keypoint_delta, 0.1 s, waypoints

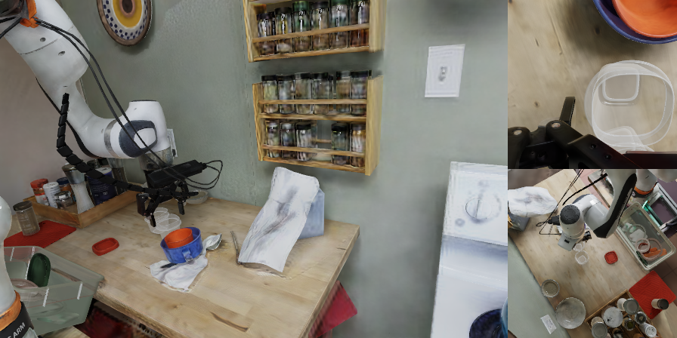R -288 431 833, 0 100 -1, -75 0 -66, 87. Camera 496, -3 33 94, 100 9 0

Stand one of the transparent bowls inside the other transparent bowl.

R500500500459501465540501536
